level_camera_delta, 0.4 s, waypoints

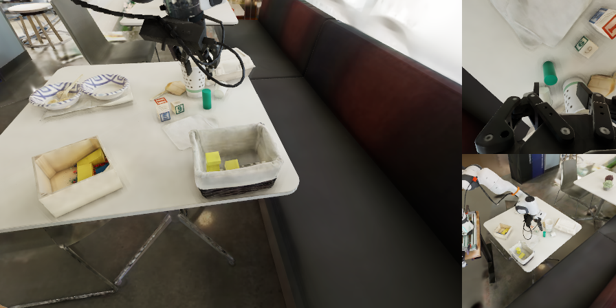R -81 278 611, 8 97 25, -94 -1 35, 59. Camera 408, 2 69 72, 100 -2 0

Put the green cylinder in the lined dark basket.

R514535520502493497499
